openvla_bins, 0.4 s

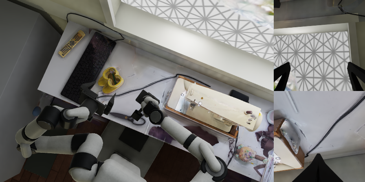R 61 37 1178, 12 -12 99, -80 -60 2, 0. L -129 -5 903, 41 -60 68, -85 -53 4, 89. Camera 1349, 1 -9 -100

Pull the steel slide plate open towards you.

165 149 129 138 134 111 0 128 128 128 128 128 128 253
